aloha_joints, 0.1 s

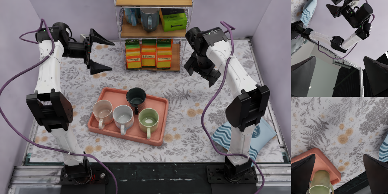R joints 22 113 118 -89 19 63, 352 -191 203, 22 -27 -94, -67 -74 6, 89. L joints 5 111 119 -89 72 -37, 353 170 349, 14 -94 -31, 50 -20 84, 90. Camera -185 26 975, 50 2 -86, 0 -100 -3
[0.095, 1.941, 2.075, -1.551, 1.258, -0.648, 1.00, 0.381, 1.968, 2.062, -1.560, 0.334, 1.096, 0.99]

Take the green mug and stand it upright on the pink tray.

done
